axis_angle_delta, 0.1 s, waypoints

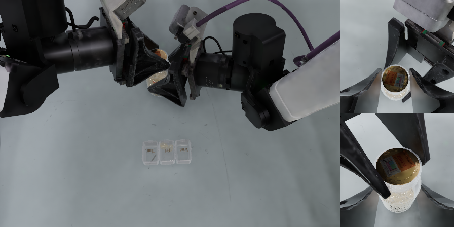R 409 3 39, 36 92 -18, 93 -36 1, 50. L 409 -2 100, 36 -90 -26, -93 -37 0, 39. Camera 96 -14 459, 48 0 -88, -6 -100 -3

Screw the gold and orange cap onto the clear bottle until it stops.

right position: 0.2 -0.3 -0.3; rotation: 0.12 0.20 -0.97 3.3; gripper: 0.9
left position: 0.4 0.0 -0.9; rotation: 0.04 -0.15 0.99 3.5; gripper: 0.0
